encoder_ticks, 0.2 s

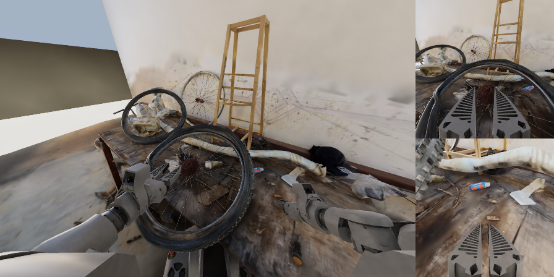R joints -122 -35 32 -150 70 -56 -29, 221 -321 22, 66 3 -75, 2 -100 -2, 17. L joints 133 8 -14 -169 -14 31 -11, 250 175 222, 93 -26 -26, -27 -96 1, 50. Base. Camera -118 26 578, 87 0 -50, 0 -100 0
660,1652,2410,336,2845,1405,1713,17,3561,2145,1890,123,1884,2402,1926,50,0,0,2048

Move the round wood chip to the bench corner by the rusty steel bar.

659,1652,2410,336,2841,1406,1717,11,3561,2145,1890,123,1884,2402,1926,51,0,0,2048
